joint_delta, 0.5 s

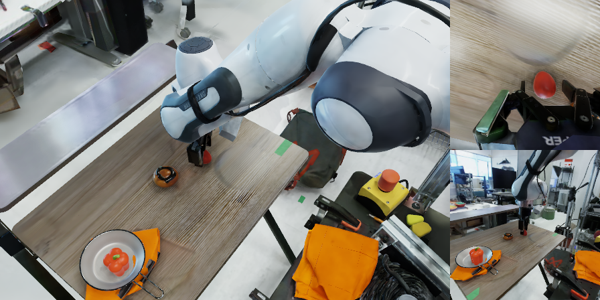R joints 2 54 -10 -89 13 143 -37, 685 -88 25, 1 -1 -100, -39 92 -1, 69. Camera 233 384 830, 40 -50 -77, -78 -63 0

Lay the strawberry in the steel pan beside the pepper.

R500495500494500499500499
